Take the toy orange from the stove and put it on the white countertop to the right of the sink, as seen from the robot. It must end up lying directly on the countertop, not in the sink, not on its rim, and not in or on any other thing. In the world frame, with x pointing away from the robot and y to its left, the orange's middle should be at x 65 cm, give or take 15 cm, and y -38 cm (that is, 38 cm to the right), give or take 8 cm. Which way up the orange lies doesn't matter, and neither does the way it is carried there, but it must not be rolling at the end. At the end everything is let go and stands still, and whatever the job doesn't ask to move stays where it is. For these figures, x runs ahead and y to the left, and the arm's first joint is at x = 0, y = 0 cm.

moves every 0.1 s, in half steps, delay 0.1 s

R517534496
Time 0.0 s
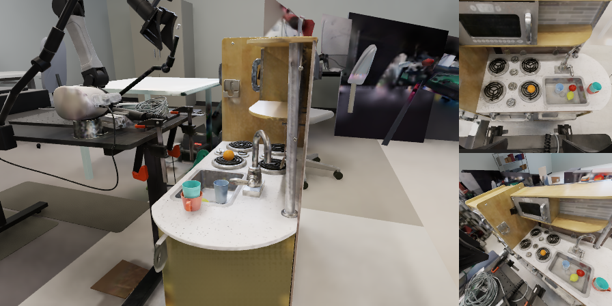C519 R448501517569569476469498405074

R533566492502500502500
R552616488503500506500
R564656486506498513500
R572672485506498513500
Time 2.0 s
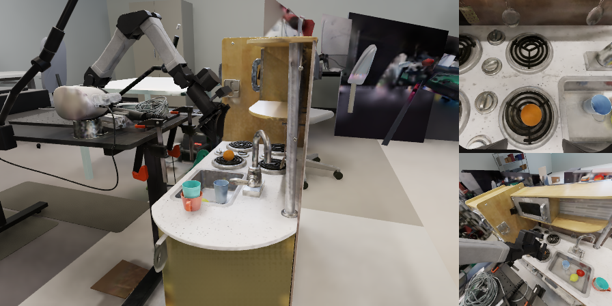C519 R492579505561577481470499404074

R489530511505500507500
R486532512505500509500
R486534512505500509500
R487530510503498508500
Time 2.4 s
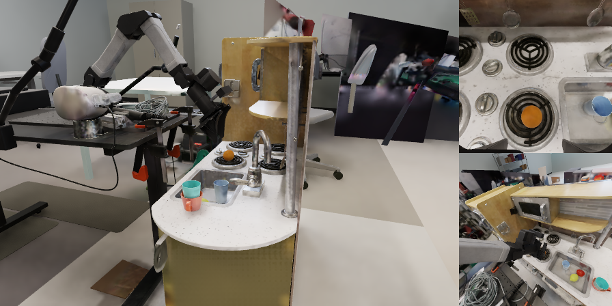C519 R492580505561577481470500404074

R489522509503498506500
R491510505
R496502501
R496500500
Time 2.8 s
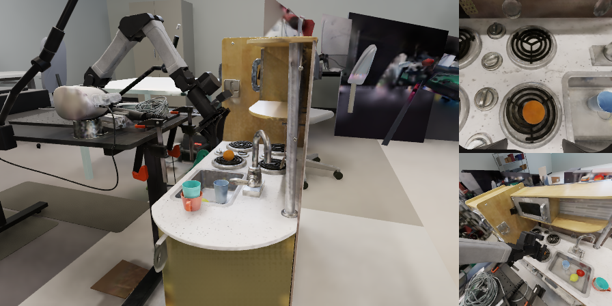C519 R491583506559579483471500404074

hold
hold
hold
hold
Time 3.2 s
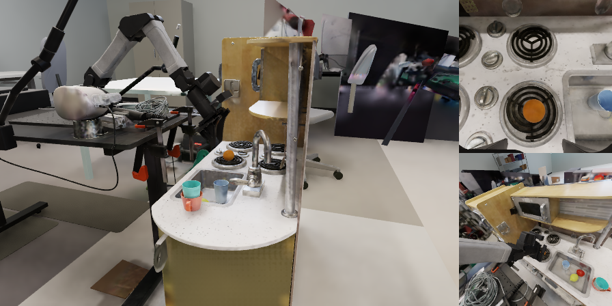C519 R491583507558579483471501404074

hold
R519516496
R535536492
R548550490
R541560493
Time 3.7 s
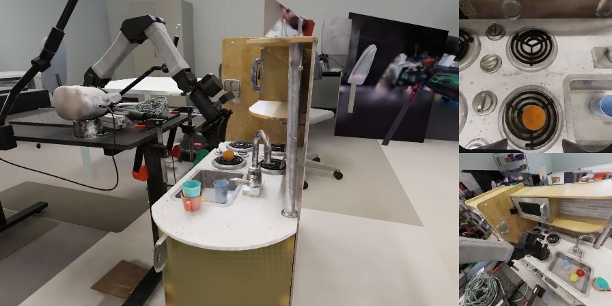C519 R496586505560578483471501404074

R529552496
R523540497
R518526498
R514518500
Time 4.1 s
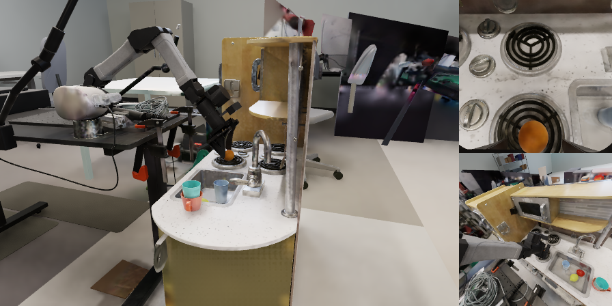C519 R500593504559579483471501404074

R510514501500500500495
R506516503500502500495
R502514502500502502489
R501512504500500502491
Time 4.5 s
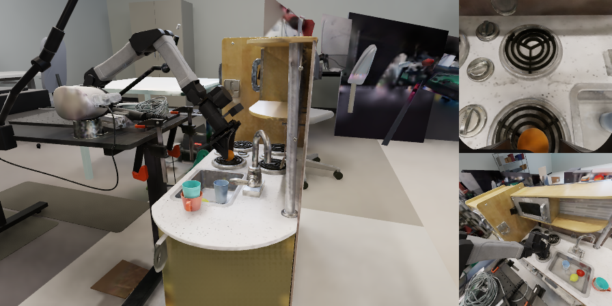C519 R501594504559579483471501404065

R501508504500500500493
R502508502
R500508502
R500508502
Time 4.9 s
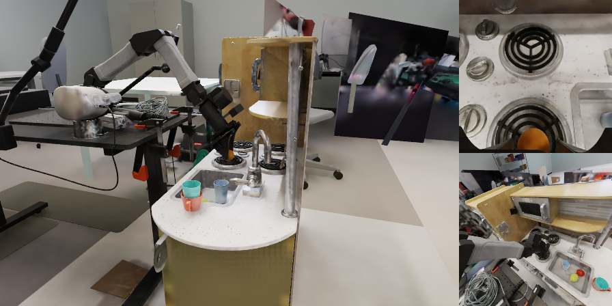C519 R502595504559579483471501404058

R500508502
R502506502
R502502500498502500495
R504498500498502498495
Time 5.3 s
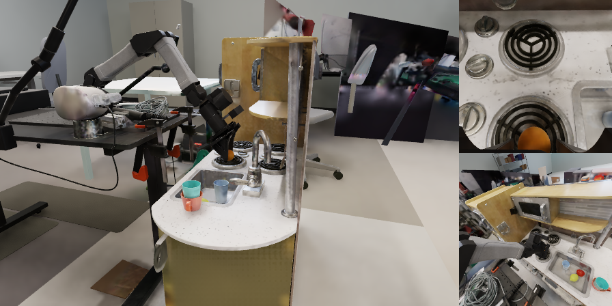C519 R501596504558580483471501404055

R504496499498500498489
R504496497498500498489
R502496496500500498489
R500498496500500500489
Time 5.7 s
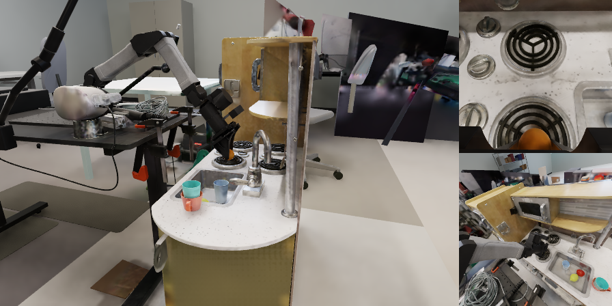C519 R502596505559579483472501404040

R500498496500500500495
R500498498500500500489
R500498498500500500495
R500498498500500500495
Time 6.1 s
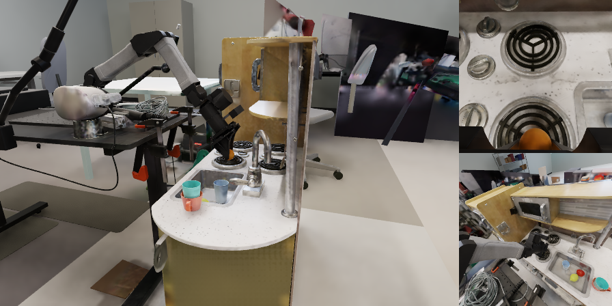C519 R502596505559579483472501404038

R500482498500500500495
R502466500500500500505
R502444500
R502420500
R504420499
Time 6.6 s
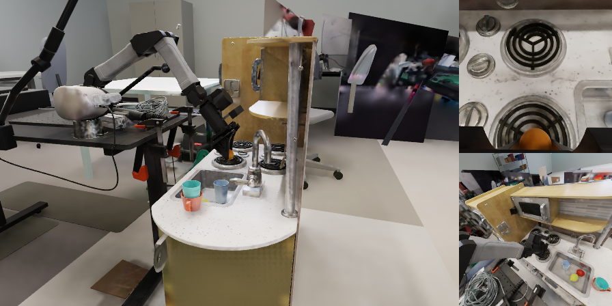C519 R501595505557580484472501404038

R508426497
R504448499
R498466502
R496474501
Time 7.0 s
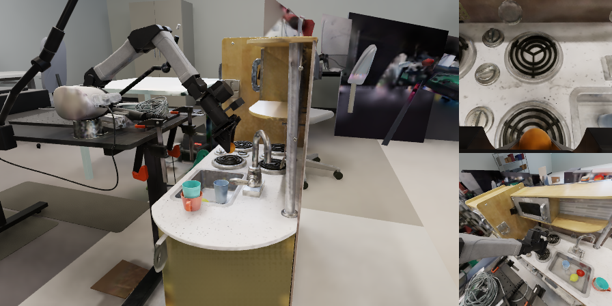C519 R502589504559579483472501404038

R496472501
R498472500
R502474498
R500486500
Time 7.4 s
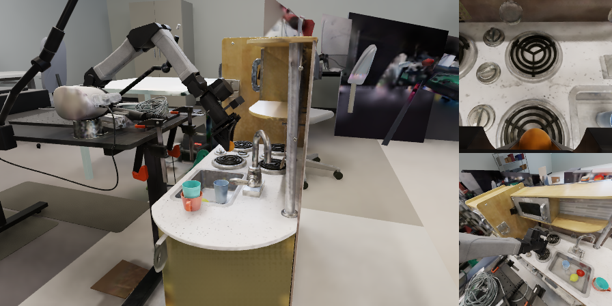C519 R503585504559579483472501404038

R496502501
R490514503
R492516503
R494512501
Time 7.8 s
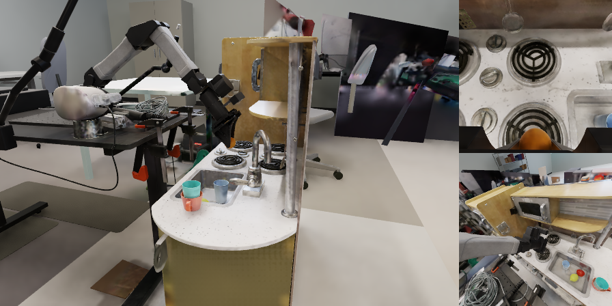C519 R502585504559579483472501404038

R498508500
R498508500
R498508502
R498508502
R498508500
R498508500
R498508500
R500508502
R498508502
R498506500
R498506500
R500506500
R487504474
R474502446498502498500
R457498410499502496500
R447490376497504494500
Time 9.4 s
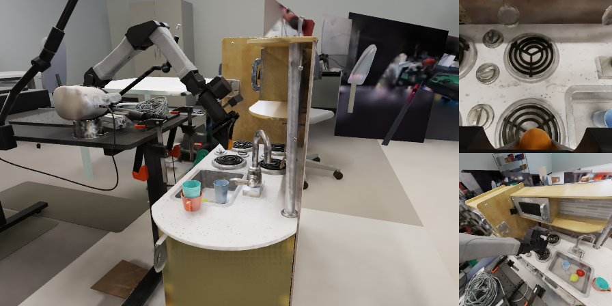C519 R498588501557580483471501404038

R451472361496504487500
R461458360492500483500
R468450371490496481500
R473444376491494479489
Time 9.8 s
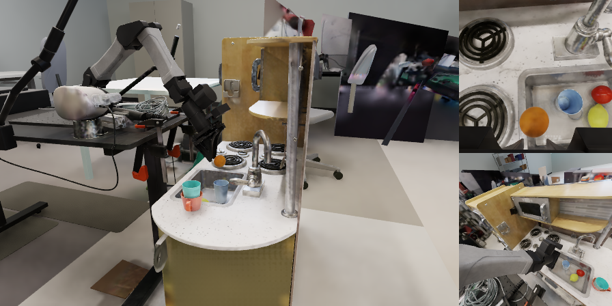C519 R485590478556581480464501407032

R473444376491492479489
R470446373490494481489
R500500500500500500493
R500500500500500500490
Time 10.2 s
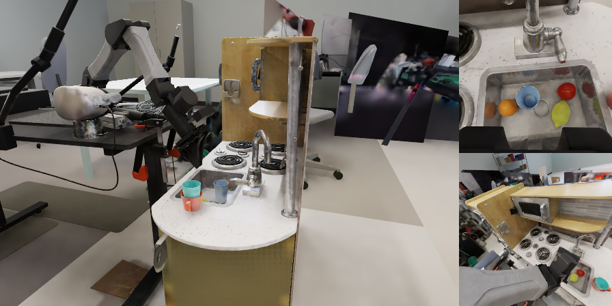C519 R475589460558578477460502408001

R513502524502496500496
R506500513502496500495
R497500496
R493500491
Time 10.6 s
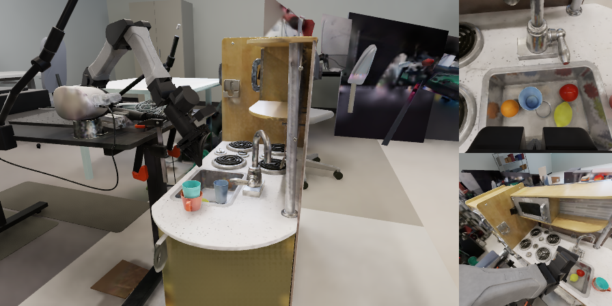C519 R478589466558578479463502407000

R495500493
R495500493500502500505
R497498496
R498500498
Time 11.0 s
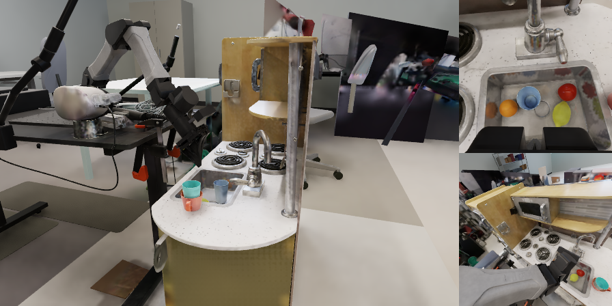C519 R478589465558578479463502407000

hold
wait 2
R505498511506516499515
R509496521512532498515
R516492536520552499522
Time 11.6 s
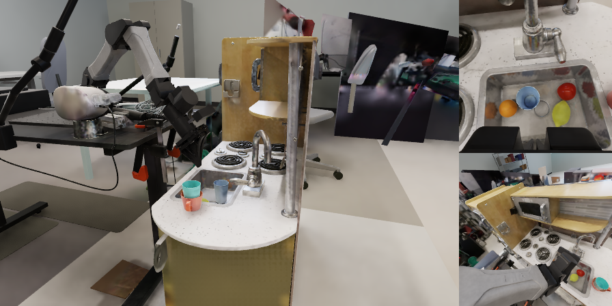C519 R478590465558579478458505410018

R521488545524568499509
R527482554527576497518
R529478554529582496510
R531470544527586495517
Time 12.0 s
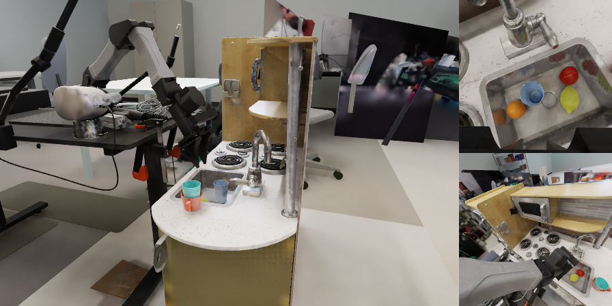C519 R480592474548583472431515429040

R534466535527588493509
R543462530523590493512
R544470532525590493505
R540490533527588495500
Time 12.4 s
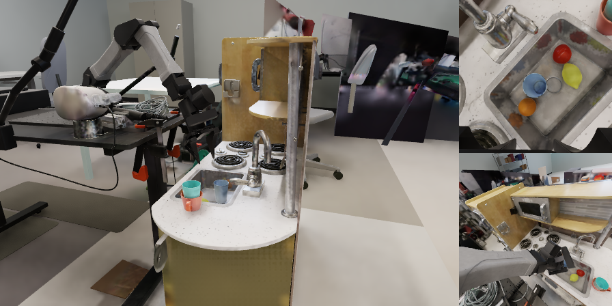C519 R486588479536587466409524465055

R532514536529588498500
R517540524526576501500
R508552513522562505500
R504550497514540504500
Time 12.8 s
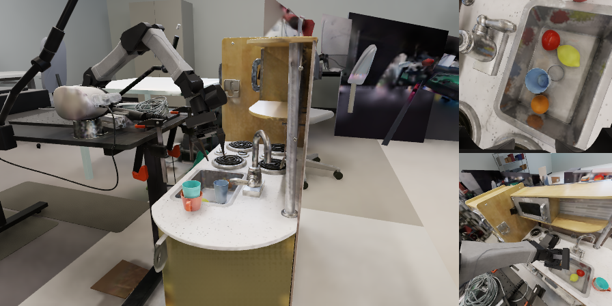C519 R491592483525591467404527503055

R508540487506524503500
R512526483500512500500
R515518478496506498500
R513510475496504498500
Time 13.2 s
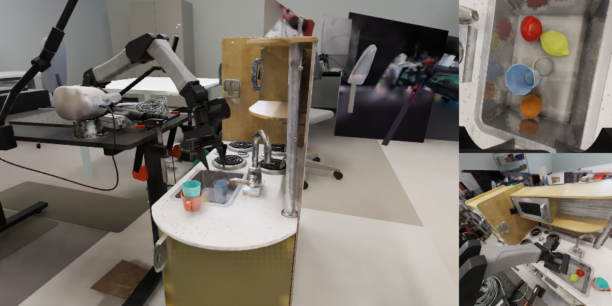C519 R491600482520593469404525512055

R511506473496504498500
R513498477494502497500
R510494485
R509492491
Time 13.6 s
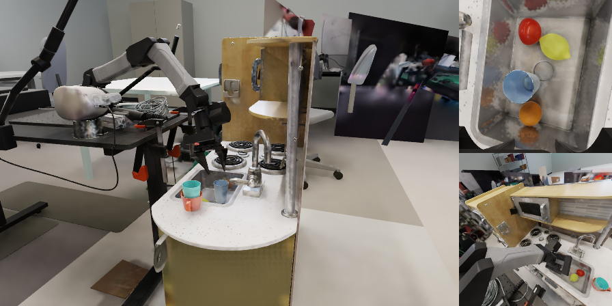C519 R491601480520593469404525514055

R511490491
R511492491
R511490491
R509492493
R507494495
R504498499
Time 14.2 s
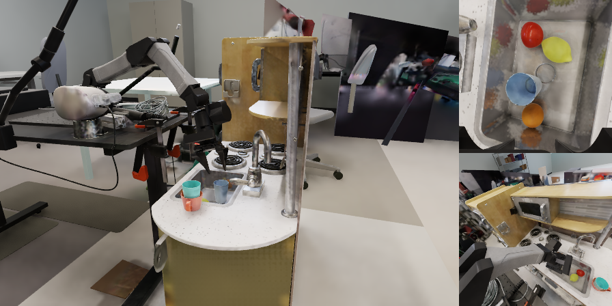C519 R492601479520592467404525514055

R506498501
R506498501
hold
hold
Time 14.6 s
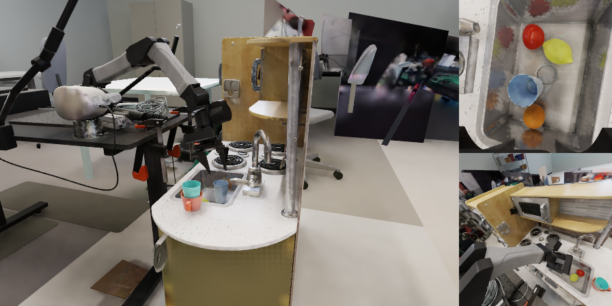C519 R493600479520592466404526514055

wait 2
R502516496
R507530491
R507528491
R503530492
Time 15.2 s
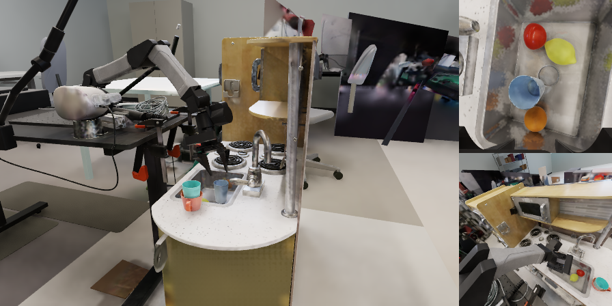C519 R494604478521592466404526513055

R503524492
R507520489
R505514489
R501512490
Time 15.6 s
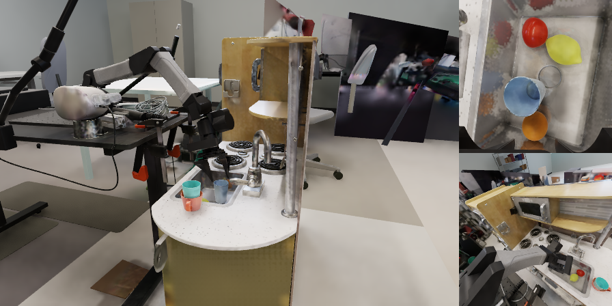C519 R495608477521592466404526513055

R497512490
R497514490
R495514491
R493514491
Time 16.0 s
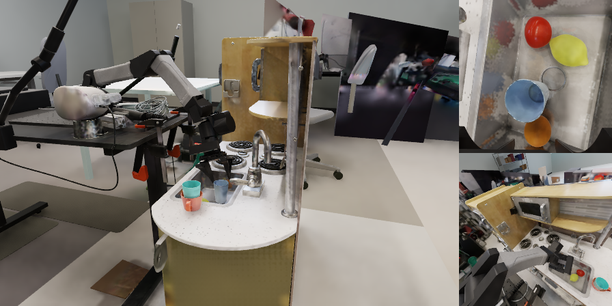C519 R496610476522591466405527512055

R491512493
R491508495
R491504495
R490502497
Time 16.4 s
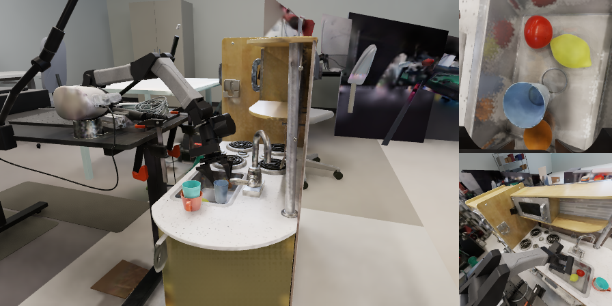C519 R497611476522591465405527512055

R490502497
R488502497
R488502497
R490502499
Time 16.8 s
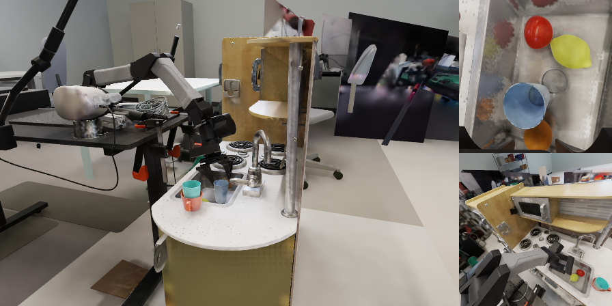C519 R496611475521591466405527513055

R494500499
hold
R501500504
R503500504
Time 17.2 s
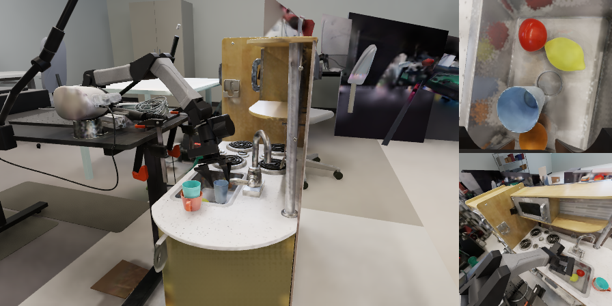C519 R495611475520592466404526513055

R504498502
R504498502
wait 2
R506506501
R512514500
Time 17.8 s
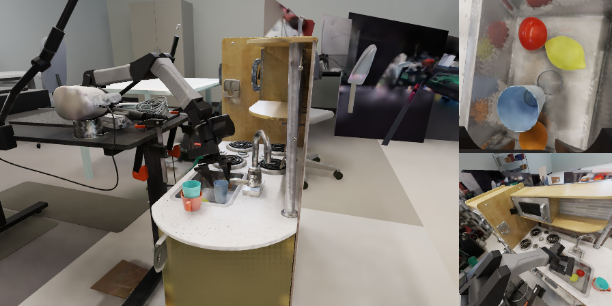C519 R495611475520592467404526513055

R510522499
R504526500
R496524503
R496520503
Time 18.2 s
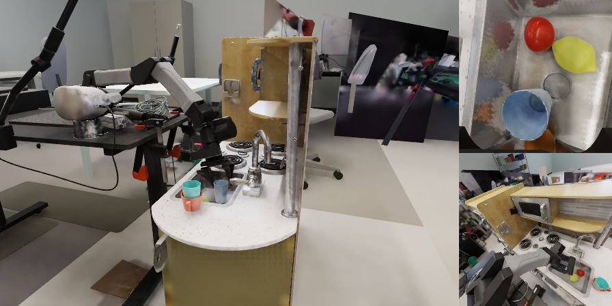C519 R497614474522592466405527513055

R496512503
R498506504
R498502502
hold
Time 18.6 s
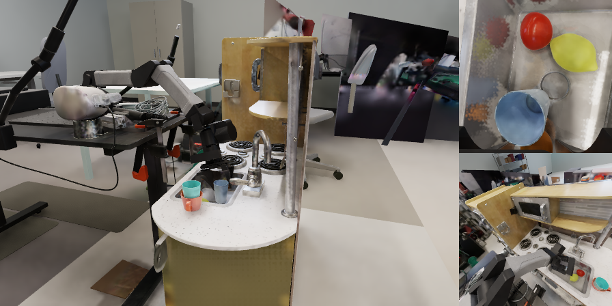C519 R497615474521592466404527513055

R498502502
R496504503502500500495
R496504503502500502495
R496504503502500502489
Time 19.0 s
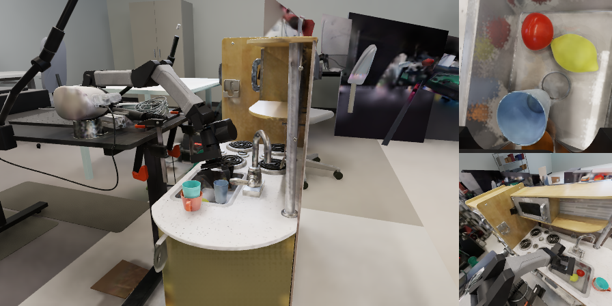C519 R497615474521592467405527513047

R496504501502500502489
R498502500500500500489
R500502500500500500489
R500502500500500500495
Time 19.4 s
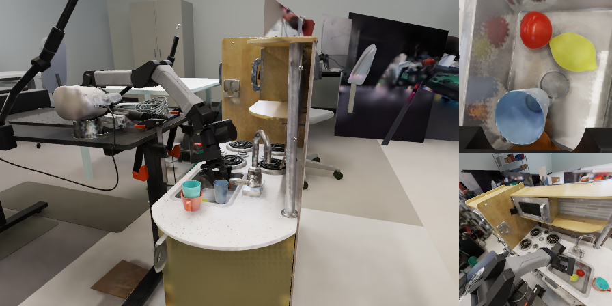C519 R497615474521592467404526513037

R498502500500500500489
R498502500500500500489
R498502500500500500495
R498502500500500500489
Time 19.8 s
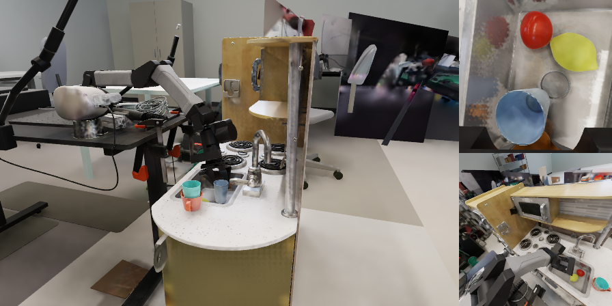C519 R497615474521592467404526513035

R498502500500500500495
R498502500500500500495
R496482501500502500495
R494462503500502500505
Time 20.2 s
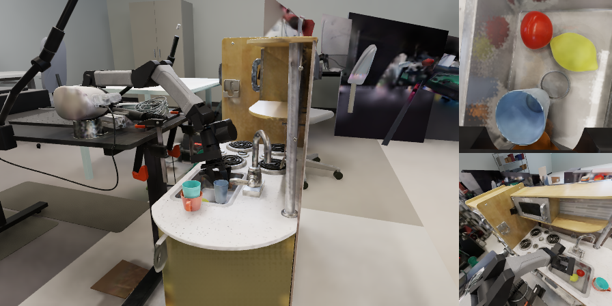C519 R497615474521592467404526513035

R491424507
R491386509
R506344503
R527350491493500489500
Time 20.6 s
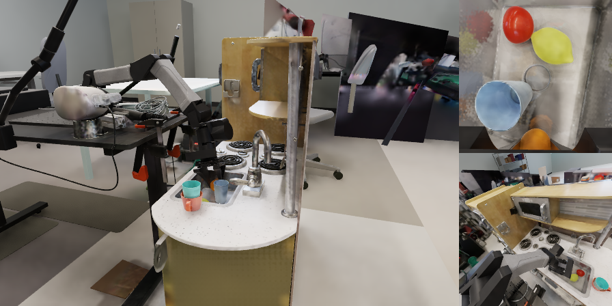C519 R489611479514594470403519514035

R538334487492500485500
R529378492494500487500
R512422501497500496500
R505454505
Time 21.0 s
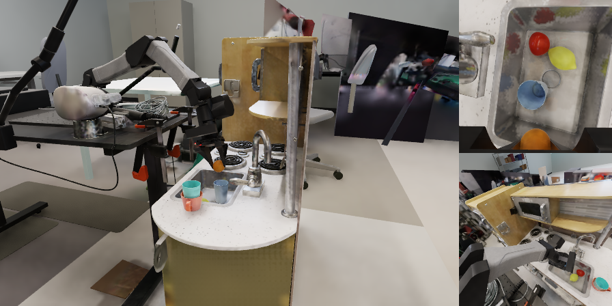C519 R494594476520592467404526513035

R501470506
R504470502
R508466501
R510466497
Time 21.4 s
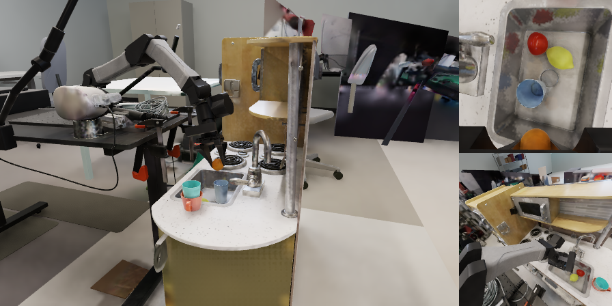C519 R493594477518593468404523514035

R511466493497502494500
R511470493497502494500
R511480495
R508494497
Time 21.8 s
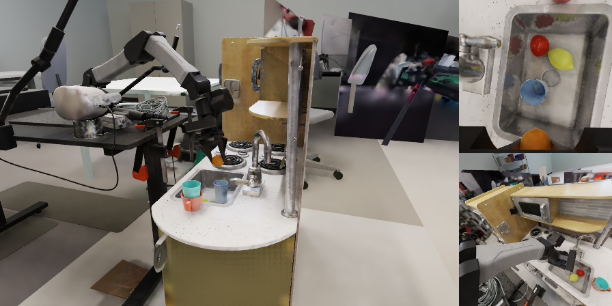C519 R494589476520592467404526514035

R502506496
R502508498
R502508498
R502506498
R502506498
R500506498
R500506498
R500506498
R500506500
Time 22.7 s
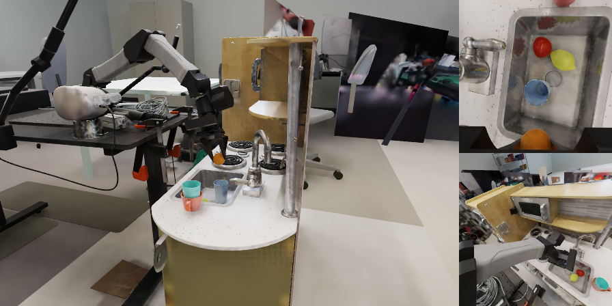C519 R494589476521592467405526514035

R498508500
R498508500
R498508500
R498508502
R498508502
R488502484496488501500
R480496465490478501500
R469490446482462502500
